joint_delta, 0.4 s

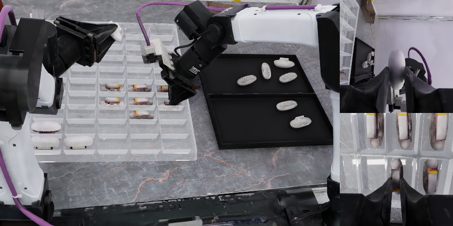R joints 37 121 88 -40 -28 -48, 315 9 37, -9 54 -84, 100 1 -10, 13. L joints -4 94 27 66 29 -90, 382 161 180, 83 -56 -2, 3 0 100, 22. Camera -266 190 713, 61 -20 -77, -12 -98 16

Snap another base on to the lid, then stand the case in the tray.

R491466582409481524487 L500500500500500500478
